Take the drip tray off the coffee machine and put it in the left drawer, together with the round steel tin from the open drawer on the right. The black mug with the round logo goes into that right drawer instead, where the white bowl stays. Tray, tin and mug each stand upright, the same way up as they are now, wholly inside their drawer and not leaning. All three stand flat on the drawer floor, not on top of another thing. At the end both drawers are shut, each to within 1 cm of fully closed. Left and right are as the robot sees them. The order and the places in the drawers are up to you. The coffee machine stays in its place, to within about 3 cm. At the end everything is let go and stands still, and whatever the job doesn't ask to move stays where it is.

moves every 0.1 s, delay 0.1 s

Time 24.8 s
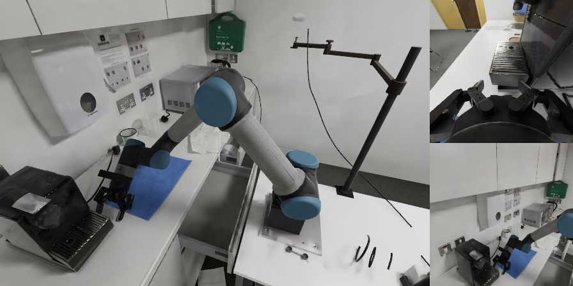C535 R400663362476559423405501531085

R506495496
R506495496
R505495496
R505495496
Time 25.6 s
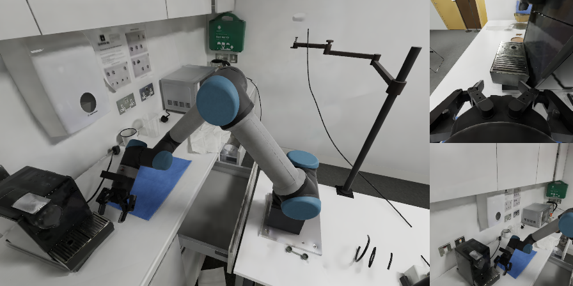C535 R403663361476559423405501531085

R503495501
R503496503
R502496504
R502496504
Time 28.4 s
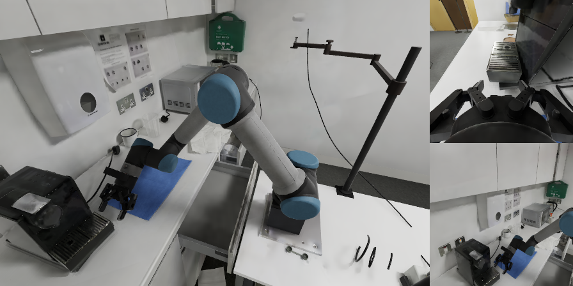C535 R402661364465559427410500543085

R499505497
R499505496
R500505495
R499505493
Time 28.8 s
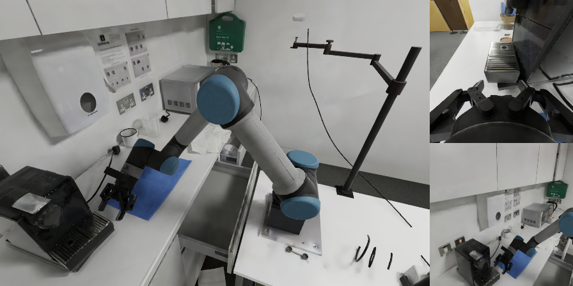C535 R401661364462559429411499546085

R498505492
R498505491
R497504490
R496504490
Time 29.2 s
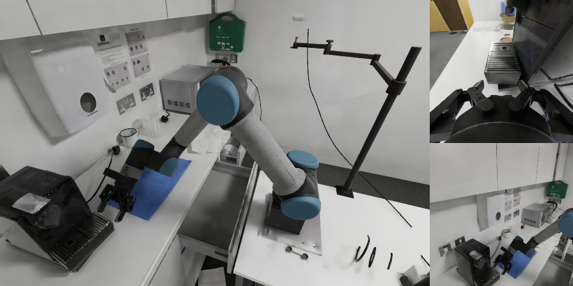C535 R401662363462559429412499547085

R496504490
R495504489
R495503488
R496503487
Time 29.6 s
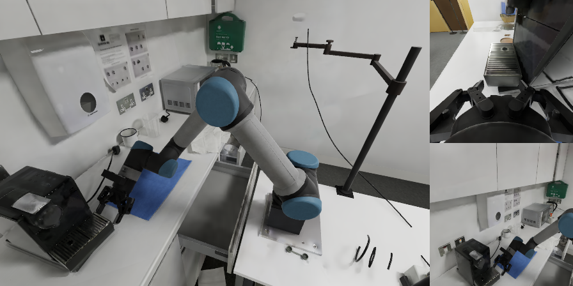C535 R400662361462559429412499547085

R497503487
R497503486500501499500
R497504485500502499500
R496504485
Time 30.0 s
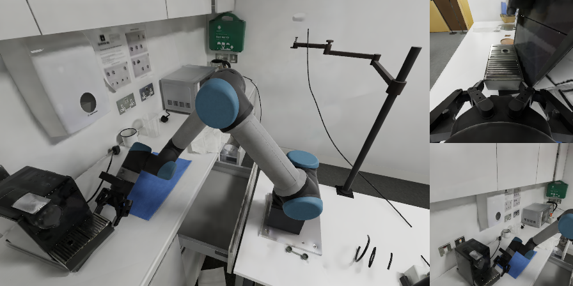C535 R399662358462559429412500547085

R495504484
R495503487
R496503490
R497503494500500500470
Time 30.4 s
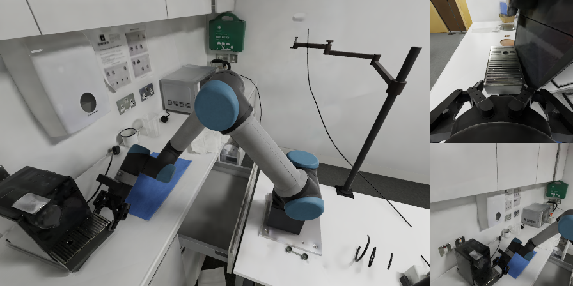C535 R398662355461559429412500548085

R498503496500500500470
R499504497500500500470
R500503498
R500503499500500500478
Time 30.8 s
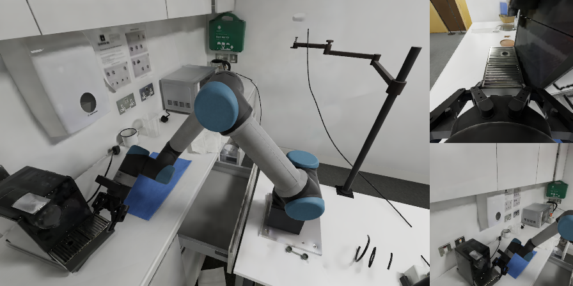C535 R397662354461559429412500548077

R500503499500500500478
R500503500500500499478
R501503500
R501503500
R501503501
R501503501
R501503500
R502503500
R506503499
R509503497
R523487504500497500490
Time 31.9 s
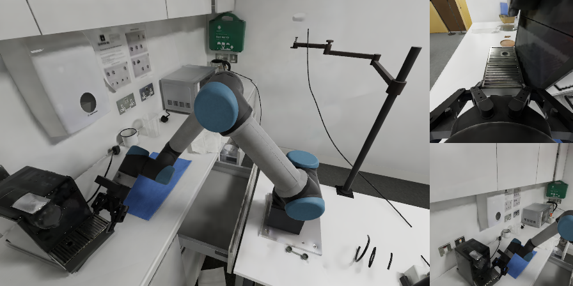C535 R397662353461559429412500548077

R538470510500494499490
R551457521500488499490
R559447530500484500490
R548457526500486500490
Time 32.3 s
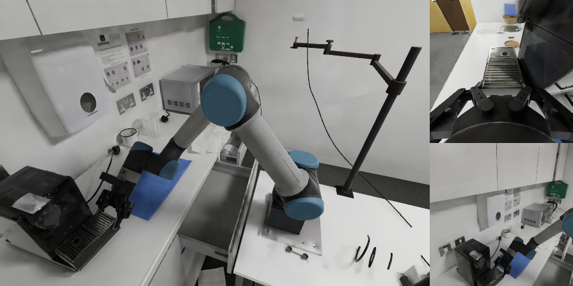C535 R405657355465559427410500544077

R535468519500490501490
R521480512499494501490
R511489506
R506493504
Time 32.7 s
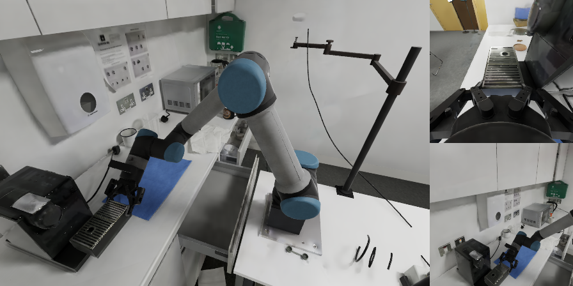C535 R414649360472559425406500535077

R503496503
R502497502
R501498501
hold
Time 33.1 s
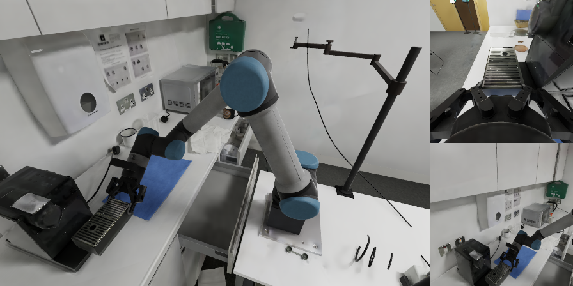C535 R415648361473558424406500534077

hold
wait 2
R501501505501501500490
R507504519502501499490
R517507540504502499490
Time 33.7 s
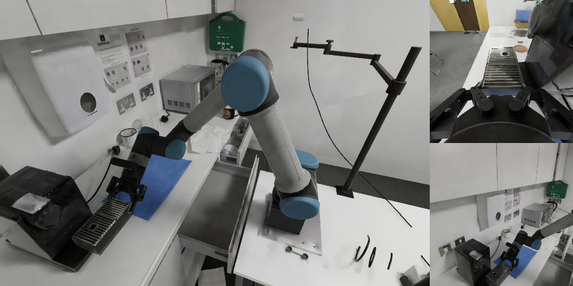C535 R415647361472558424406500534077

R531511564506503499490
R548515586508503498490
R568518602508503497490
R558515582507502498490
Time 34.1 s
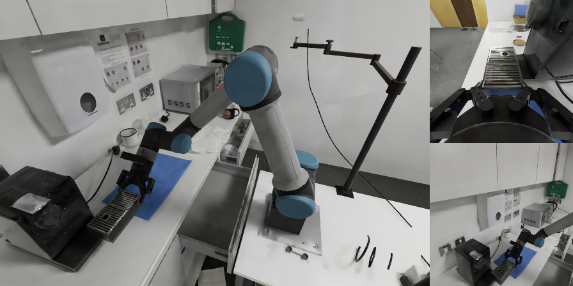C535 R422650374471562427407499536077

R574516585506502497490
R590517583505501497490
R610518583504501496490
R592514564503500497490
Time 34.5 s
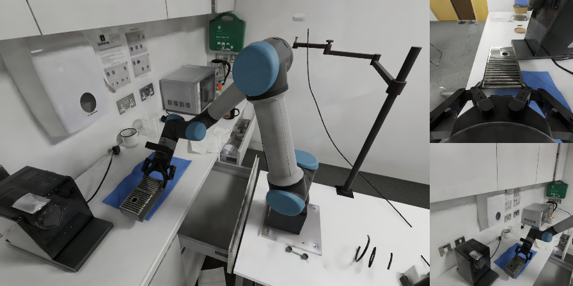C535 R439654396471567431408499538077

R603513555501499497490
R610512542499498498490
R620511531496498499490
R623509518494497500490
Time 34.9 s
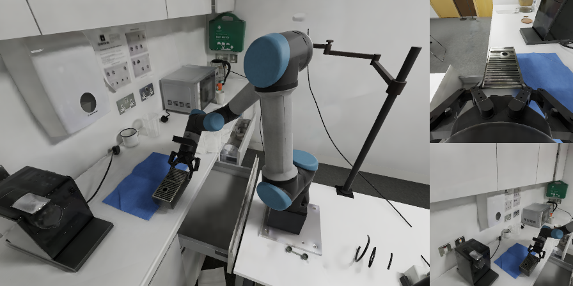C535 R465657410473568432408501538077

R618506503492497502490
R605503491491497504490
R588501483491497505490
R568499480492498505490
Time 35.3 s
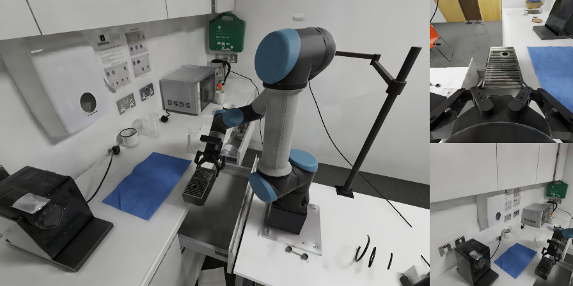C535 R493659413474564428407502536077

R548499482494498504490
R530499487496499503490
R517499492497499502490
R509499495
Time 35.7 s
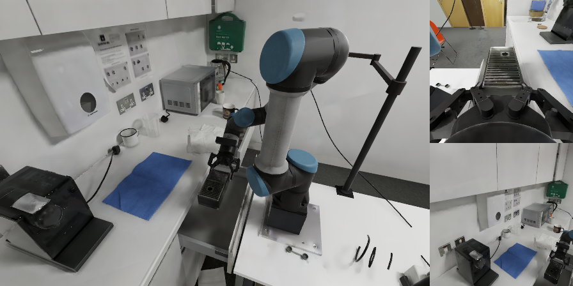C535 R506659409472560425406500535077

R505500497
R503500498
R502500499
hold
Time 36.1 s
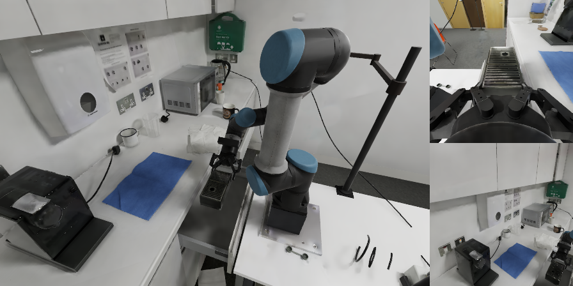C535 R507658408472559424406500535077

hold
hold
R499504501
R497514506
R495529511
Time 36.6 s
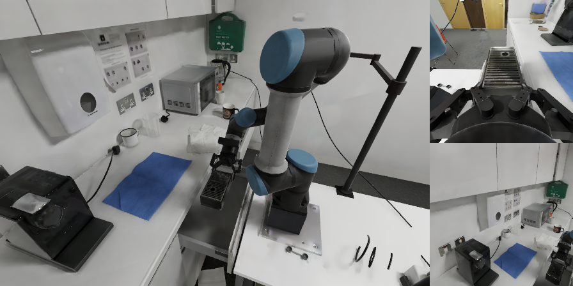C535 R508659408472558424406500534077

R494548516
R493567518
R494584516
R495596511
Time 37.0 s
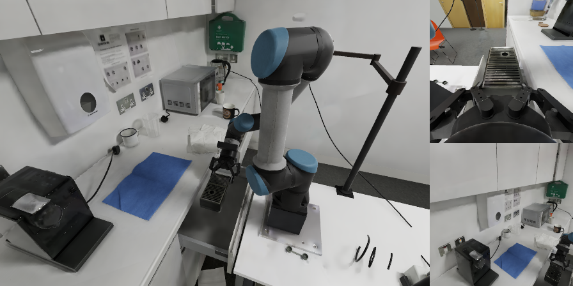C535 R507668411472558424406500534077

R498603504
R501604495
R504600487
R506590481
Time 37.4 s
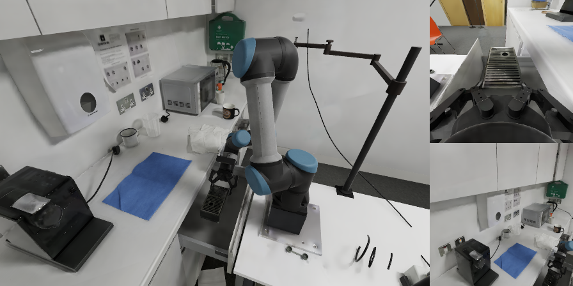C535 R506692414472558424406500534077

R507575479
R506556481
R504536486
R502521491
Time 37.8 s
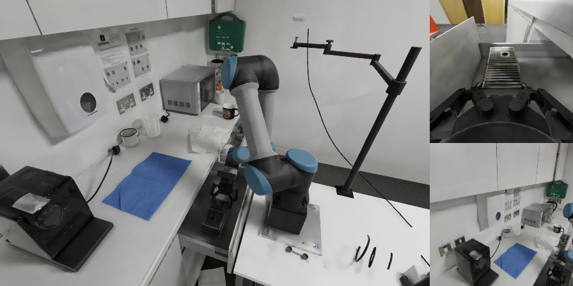C535 R507711409472558424406500534077

R501511495
R500505497
R500503498
hold
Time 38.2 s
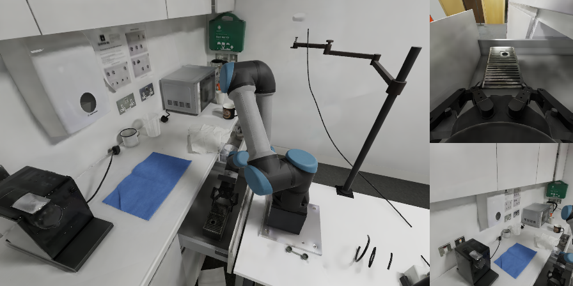C535 R508714408472558424406500534077

hold
hold
R500501500
R500502500
